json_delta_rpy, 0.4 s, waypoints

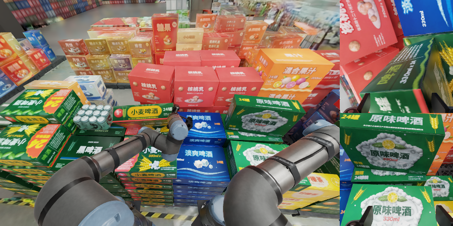R 224 -685 1328, 65 -6 -76, -9 -100 0, 87. L 490 -29 1246, 85 11 -52, -52 35 -78, 87. Camera -120 -32 1865, 71 2 -71, -1 -100 -3

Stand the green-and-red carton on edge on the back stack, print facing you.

{"right": {"position": {"x": -0.3, "y": -0.1, "z": -0.1}}, "left": {"position": {"x": -0.9, "y": -15.9, "z": -6.2}, "rotation": {"roll": 12.0, "pitch": 6.9, "yaw": -15.7}, "grip": 0.99}}
